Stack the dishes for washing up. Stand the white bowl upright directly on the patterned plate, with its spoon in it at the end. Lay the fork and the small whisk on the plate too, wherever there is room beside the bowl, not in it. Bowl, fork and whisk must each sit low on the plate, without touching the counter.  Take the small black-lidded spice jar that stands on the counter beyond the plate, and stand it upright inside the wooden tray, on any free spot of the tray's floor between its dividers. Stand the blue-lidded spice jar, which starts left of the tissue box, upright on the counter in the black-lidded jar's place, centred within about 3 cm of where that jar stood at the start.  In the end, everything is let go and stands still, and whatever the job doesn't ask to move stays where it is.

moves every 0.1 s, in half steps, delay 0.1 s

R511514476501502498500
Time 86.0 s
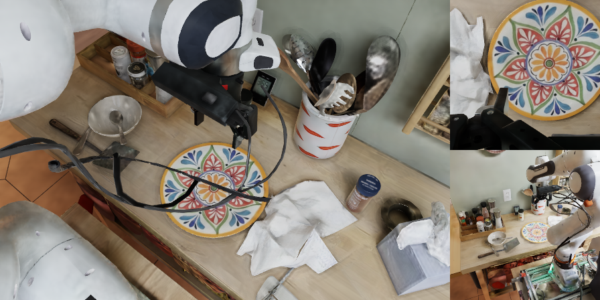C555 R499643358495599488421504561088e433547272

R525526452503504499500
R528526449
R537530435505502496500
R539530428506502495500
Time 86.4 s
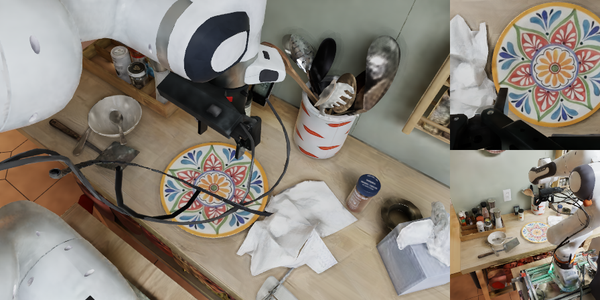C555 R501647354493599488423502564088e433547272

R543534418507502493500
R532524435507500493500
R532526432507500493500
R533528430507500493500
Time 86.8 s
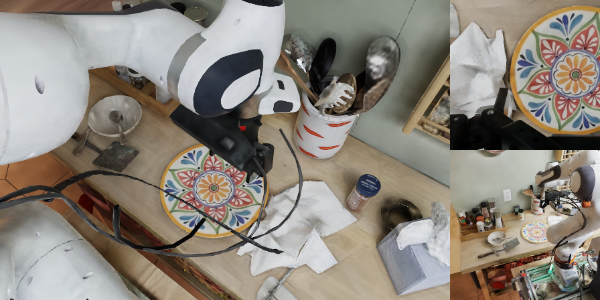C555 R506652345494599490425502566088e431548270

R540534420507500493500
R531526436504498493500
R532526435506498495500
R536528433506500492500
